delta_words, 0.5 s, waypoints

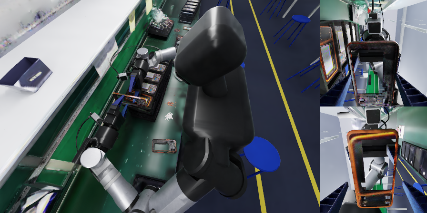R -146 513 372, -22 1 -97, 0 100 1, 94. L -179 512 339, 22 1 98, 1 -100 1, 78. Camera 884, 0 86 52, 100 0 0

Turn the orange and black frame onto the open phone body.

R left 3 up 2 near 13 tipaway 0 open 1 L right 0 tipaway 0 close 41
